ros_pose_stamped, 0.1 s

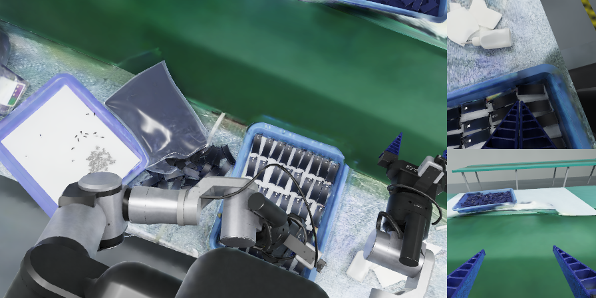R 543 -301 137, 97 -1 -24, -1 -100 -1, 103. L 223 -135 53, -5 -62 -79, -97 23 -12, 4. Camera 135 22 1155, 22 9 -97, 38 -93 0
right_pose: {position: {x: 0.5431, y: -0.3015, z: 0.1368}, orientation: {x: 0.789, y: -0.008, z: 0.615, w: 0.000}}
right_gripper: {position: 0.1034}
left_pose: {position: {x: 0.2229, y: -0.1346, z: 0.0527}, orientation: {x: 0.572, y: -0.752, z: 0.245, w: 0.218}}
left_gripper: {position: 0.0043}

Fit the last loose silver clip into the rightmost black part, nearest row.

right_pose: {position: {x: 0.5432, y: -0.3013, z: 0.1370}, orientation: {x: 0.789, y: -0.008, z: 0.615, w: 0.000}}
left_pose: {position: {x: 0.2236, y: -0.1345, z: 0.0527}, orientation: {x: 0.572, y: -0.752, z: 0.244, w: 0.219}}
left_gripper: {position: 0.0443}
